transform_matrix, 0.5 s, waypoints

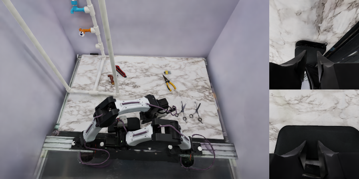R 126 99 43, 90 15 -40, 15 -99 -3, 26. L 154 -40 56, 2 2 -100, -93 -36 -3, 25. Camera -182 -9 999, 52 3 -85, 4 -100 -1
right matrix: 0.402 0.153 0.903 0.126 0.033 -0.988 0.152 0.099 0.915 -0.031 -0.403 0.043; gripper: 0.026
left matrix: 0.357 -0.934 0.021 0.154 -0.934 -0.357 0.020 -0.040 -0.011 -0.027 -1.000 0.056; gripper: 0.025

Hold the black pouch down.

right matrix: 0.449 0.174 0.877 0.119 0.080 -0.985 0.154 0.093 0.890 0.001 -0.456 0.023
left matrix: 0.164 -0.986 0.003 0.121 -0.986 -0.164 0.014 -0.042 -0.014 -0.006 -1.000 0.054; gripper: 0.026
